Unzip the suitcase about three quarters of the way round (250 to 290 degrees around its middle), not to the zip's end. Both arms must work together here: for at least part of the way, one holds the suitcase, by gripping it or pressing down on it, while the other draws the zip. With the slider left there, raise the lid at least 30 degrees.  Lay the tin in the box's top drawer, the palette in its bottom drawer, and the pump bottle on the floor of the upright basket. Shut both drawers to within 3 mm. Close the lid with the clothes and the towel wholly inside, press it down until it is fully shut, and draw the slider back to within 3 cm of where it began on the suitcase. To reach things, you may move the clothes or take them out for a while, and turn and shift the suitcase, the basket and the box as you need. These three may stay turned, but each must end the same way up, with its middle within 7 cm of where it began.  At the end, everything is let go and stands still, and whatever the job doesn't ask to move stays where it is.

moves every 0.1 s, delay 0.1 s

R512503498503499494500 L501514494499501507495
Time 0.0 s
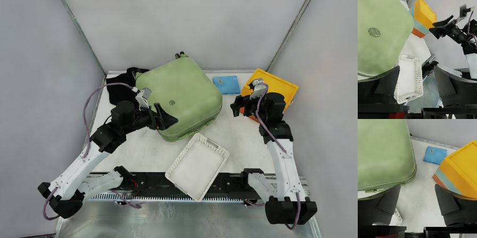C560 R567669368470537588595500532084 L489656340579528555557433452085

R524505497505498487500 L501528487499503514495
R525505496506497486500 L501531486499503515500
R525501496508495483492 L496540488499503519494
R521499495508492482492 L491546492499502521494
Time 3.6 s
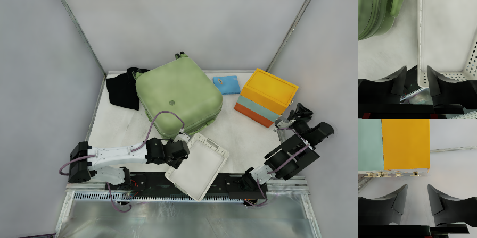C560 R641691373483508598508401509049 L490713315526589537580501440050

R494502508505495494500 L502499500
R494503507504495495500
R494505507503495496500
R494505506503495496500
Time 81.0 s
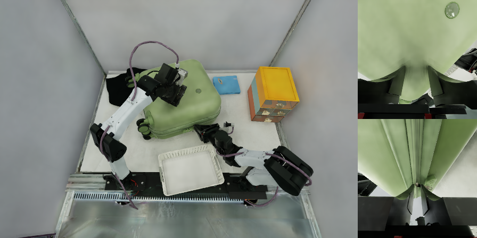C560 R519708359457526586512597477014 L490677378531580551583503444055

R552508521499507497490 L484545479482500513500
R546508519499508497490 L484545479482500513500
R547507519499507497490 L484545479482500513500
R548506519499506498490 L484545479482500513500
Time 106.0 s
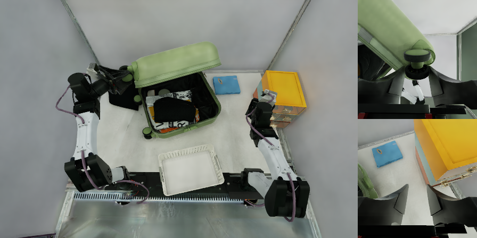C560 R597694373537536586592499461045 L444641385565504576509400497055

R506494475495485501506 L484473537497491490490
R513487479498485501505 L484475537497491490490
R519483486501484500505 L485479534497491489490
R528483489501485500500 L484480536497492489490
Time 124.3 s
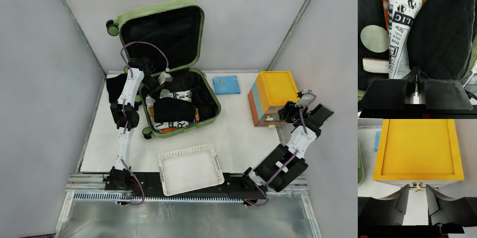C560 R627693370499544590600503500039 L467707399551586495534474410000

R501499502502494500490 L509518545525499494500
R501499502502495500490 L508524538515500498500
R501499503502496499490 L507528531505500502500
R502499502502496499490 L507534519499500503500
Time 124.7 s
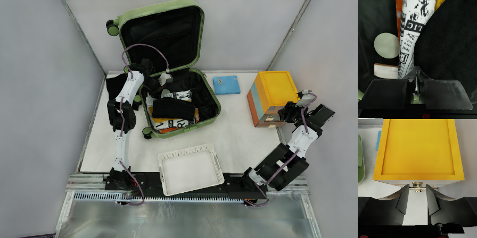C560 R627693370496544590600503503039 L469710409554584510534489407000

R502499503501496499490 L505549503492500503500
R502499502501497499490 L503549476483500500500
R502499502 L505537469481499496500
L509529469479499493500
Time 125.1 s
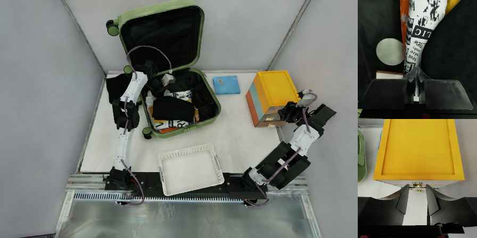C560 R627693370493543590600504506039 L471719409552585504534484407000

L514522470477499490500
L515521475478499489500
L514525477478499489500
L514525476480499490500
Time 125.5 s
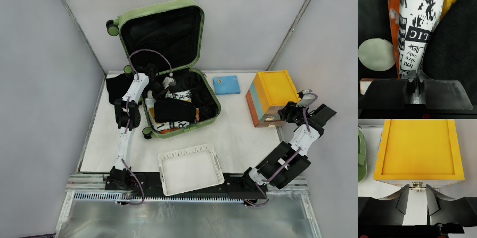C560 R627693370492543590600504507039 L473723405556583495533472410000

L514522477483498491500
L518523478485498491500
L523524479486498490500
L530523484489497491500
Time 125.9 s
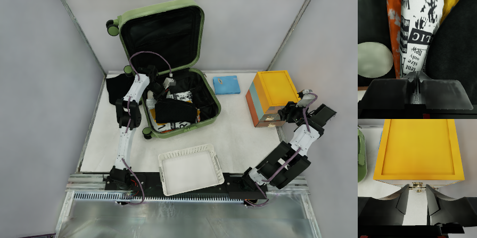C560 R627693370492543590600504507039 L475725404561579492533465412000

L537521488491498491500
L544521492492498491500
L548520495494499490500
L540521494494500491500
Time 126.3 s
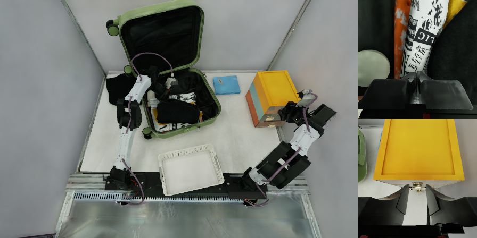C560 R627693370492543590600504507039 L483725405566575494535463414000

L537521494493500490500
L533521494492499491500
L531522495492499491500
L529522494493500492500
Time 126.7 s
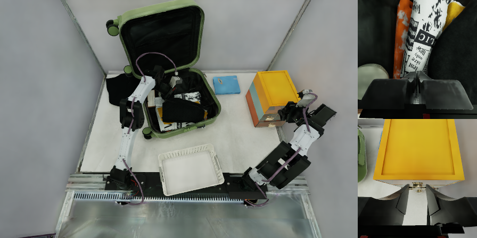C560 R627693370492543590600504507039 L489725406569572497535462415000

L528522493494501492500
L526523492494502493500
L525523491494502493500
L524524489493502493500
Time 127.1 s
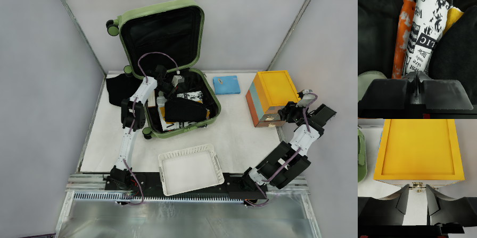C560 R627693370492543590600504507039 L493724408571570499536462414000

L523526489493502493500
L521527489493502494500
L517527488493502496500
L515527487493503497500
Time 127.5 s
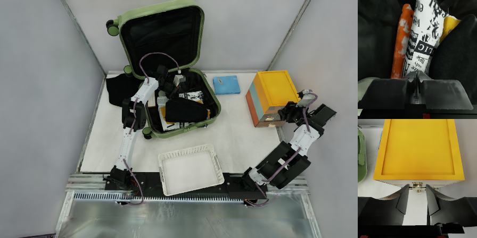C560 R627693370492543590600504507039 L497724409574567500535461415000

L512527487493503498500
L510527486492503498500
L509527486492503498500
L508527486492503498500
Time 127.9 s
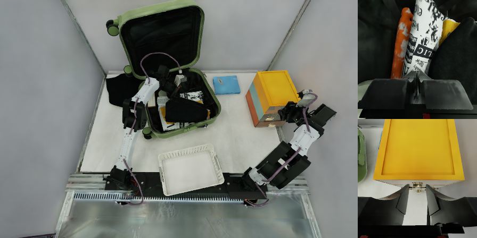C560 R627693370492543590600504507039 L498724409575566500534461414000

L507526486492502499500
L505526487492502500500
L503525487492502501500
L503525486492502502500
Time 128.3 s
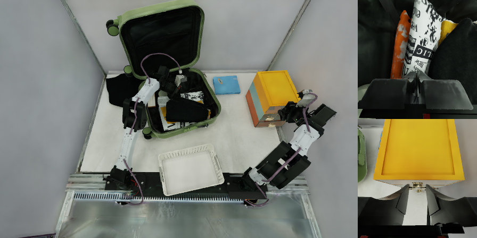C560 R627693370492543590600504507039 L499724409577564499532460414000

L502525486492502502500
L502524486492501502500
L502524487492501503500
R503499500500502499490 L496511489494501502500
R504500500500504499490 L489497491496501501500
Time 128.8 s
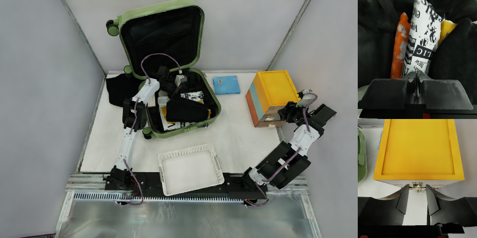C560 R627693370492543590600504507039 L500724409578563499532460414000

R506500500500505498490 L485485493498502500500
R508500499500506498490 L476473495500502499500
R510500499499508498490 L469462498502501499500
R511500499499509498490 L467458500504501498500
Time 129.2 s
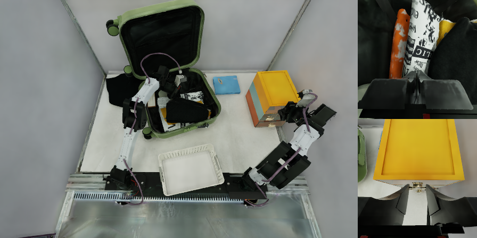C560 R627693370492543590600504507039 L498723407577563497530459414000

R511500499499510498490 L461459511507496503517
R512500498499511498490 L459461519510492508517
R513500498499512498490 L457466522512489514532
R513500497499513498490 L454472523512487519519
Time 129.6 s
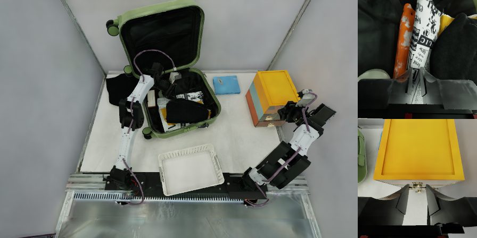C560 R627692371493543590600504506039 L490719410576565500534460415018

R512500481497512498490 L451475523514485521530
R511500465496511497490 L449472524518484520519
R510501464495511497490 L457471521517486515513
R508501454494509498490 L457471522520486515519
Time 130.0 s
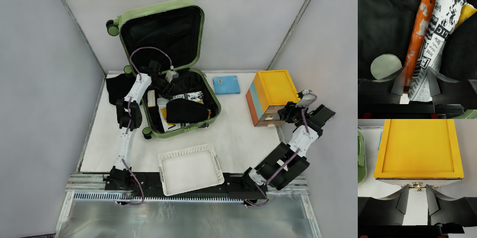C560 R627692368494543590600504505039 L481719413563577510548472417050

R507501450492508498490 L458472526523486515518
R508502456493508498490 L463477522520487513513
R506503455492507498490 L466477522520487512516
R505503456492507498490 L470476524521487511516
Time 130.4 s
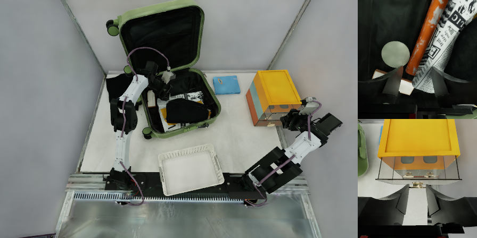C560 R627692357495545589600504504039 L474718414551582524557488419072

R504503456491507498490 L471478520520488511512
R504501465492507498490 L476475519518490508500
R503500469492507498490 L481477521516492506500
R504500471492506498490 L487480521514494503500
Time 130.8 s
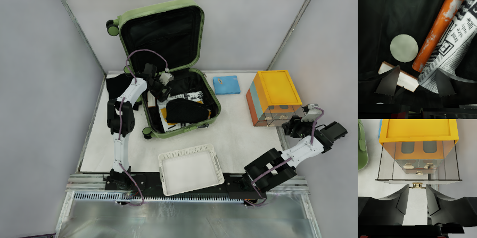C560 R627693350495547588600503504039 L469720415543584533563499422083

R503500471493506499490 L489485518511495502500
R503500472493506499490 L491487515509495502500
R502500475493506499490 L491486514509496502500
R502500476493506499490 L492489513508496502500
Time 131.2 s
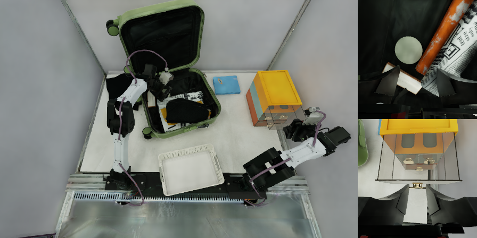C560 R627693345495548587600503504039 L469720418542583538564502423083

R502500477493506499490 L492492511507496502500
R502500477493505499490 L492493511507496502500
R501500479493505499490 L491493511506496502500
R501500482493505499490 L491491510506497502500
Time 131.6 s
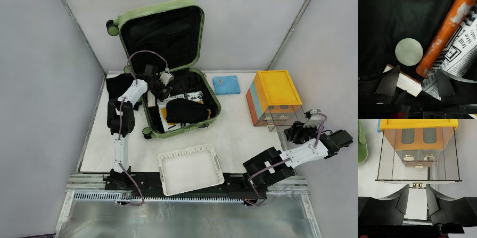C560 R627693342496550587600502503039 L470721418542582539564503423083

R501500485494505500490 L490490511506497502500
R501500487494505500490 L490490510506497502500
R501499487495505500490 L490490510506497502500
R501499487495505500490 L490490509506497502500
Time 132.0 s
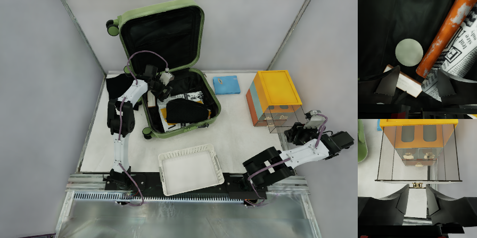C560 R627693341496550586600502503039 L470722419542582539564504424083

R501499488495505500490 L490490508505497502500
R501499489495505500490 L492490506504497502500
R502500491495505500490 L494488505503498501500
R503501493496504500490 L497489503503499500500
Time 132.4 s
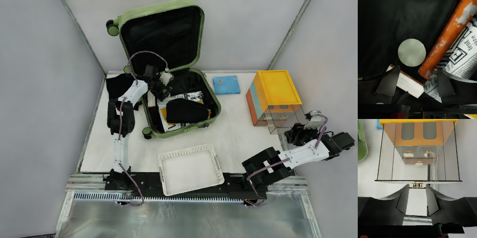C560 R626692339497552585600502502039 L469722420540582542566507425083

R504503496497503500490 L498489502
R505503497498503500490 L499490502
R504503498 L499494501
R504502499
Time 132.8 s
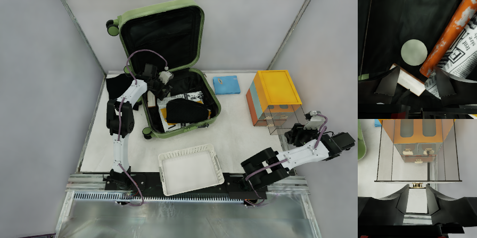C560 R626692338499554584600501501039 L468719421540580544566509425083

R503501500 L500503499
R502501501 L500504499
R502501501 L501503499
L501503499
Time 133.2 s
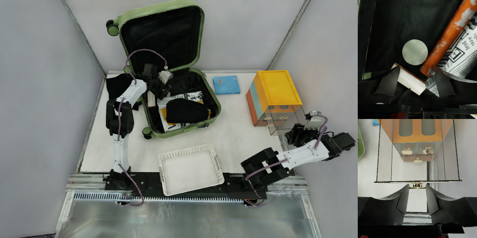C560 R627692338499555584600501500039 L468718421540580545566509426083

L501503499
L501503499
L501503499
L501503499
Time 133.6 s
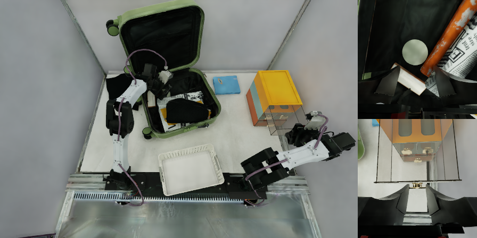C560 R627692338500555584600502499039 L468718421540580545566509426083

L500503499
L501503499
L501503499
L500503499
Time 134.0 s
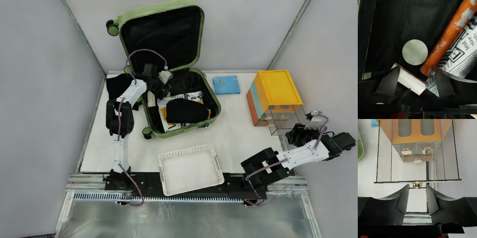C560 R627692338501555584600501499039 L468718421540580545566509426083

R498501501 L501503499
R498501501 L503512504
R498501500 L505520509498500500500
R498501500 L505520510
R498501500 L506522512
R498501500 L507517513
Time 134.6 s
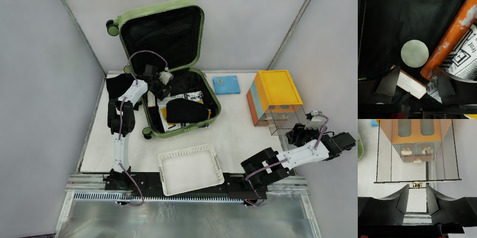C560 R627692338501555584600501499039 L468723422539582543566507425083

R498501500 L507507514
R498501500 L509506515
R498501500 L508506514
L508507513
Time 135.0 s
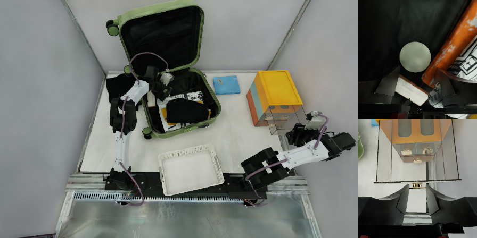C560 R628692338501555584600501499039 L469727424539582542567507426083

R498500500 L509508512
L509508511
L510507511
L511506511
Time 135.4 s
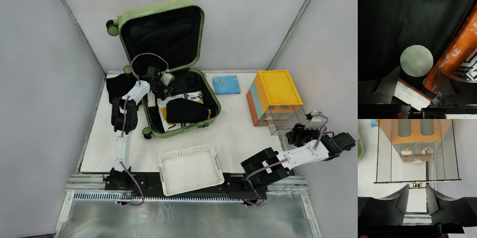C560 R628693338501555584600501499039 L469730425539582542567506426083

L510505510
L510504509
L508502507
L507501507
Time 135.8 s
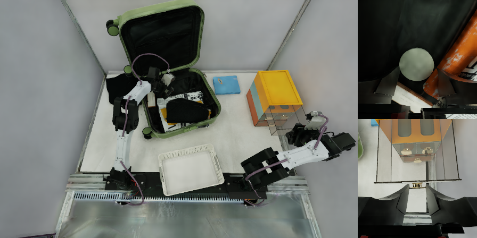C560 R628693338501555584600501499039 L470731426539582542567506426083

L507500507
L506500507
L506501506
L505501505
L503501502
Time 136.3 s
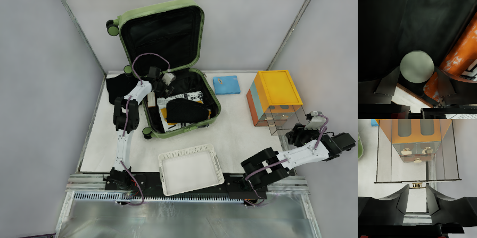C560 R628693338501555584600501499039 L472731428540581543567507426083

L501500502
hold
L498499501
hold
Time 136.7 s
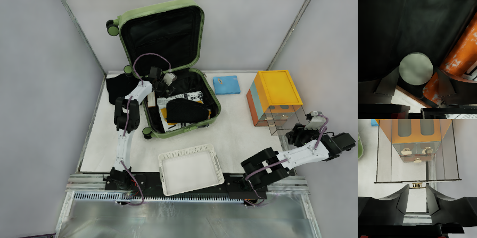C560 R628693338501555584600501499039 L472731428540581543566507426083

hold
hold
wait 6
L500500500499500500460
L499500500499500500460
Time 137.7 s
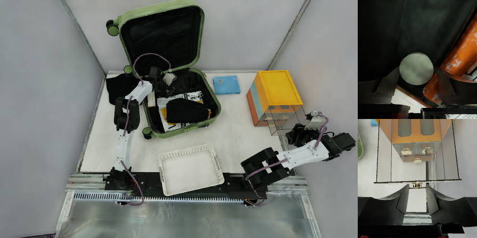C560 R628693338501555584600501499039 L472731428539581544567508426080

L500500500499500500460
L499501498499500500460
L500502497499501500460
L499502497
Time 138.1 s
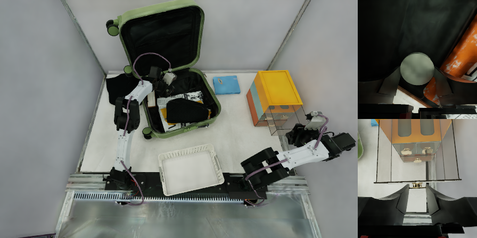C560 R628693338501555584600501499039 L472731429539581544567508426076

L500502497
L500502497
L500501498
L500501498
L501501498
hold
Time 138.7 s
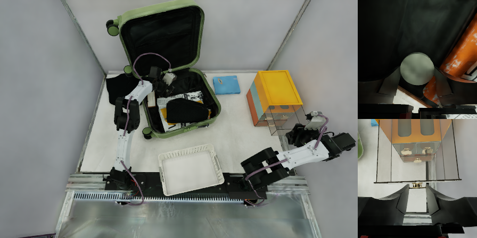C560 R628693338501555584600501499039 L472731428539581544567508426076

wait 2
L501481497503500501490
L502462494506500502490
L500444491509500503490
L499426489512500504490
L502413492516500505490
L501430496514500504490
